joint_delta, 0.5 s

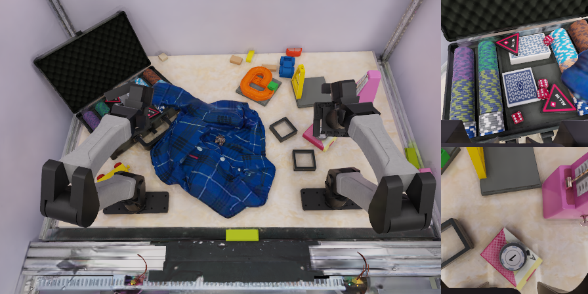R joints 5 51 34 -43 5 7, 190 -297 78, 50 -4 -86, -7 -100 1, 64. L joints -15 57 34 -36 -33 -36, 225 317 86, 57 41 -72, 52 -85 -8, 33. Camera -325 20 950, 48 2 -88, -1 -100 -3

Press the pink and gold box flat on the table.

R485541483577490488499 L450671600401352154499
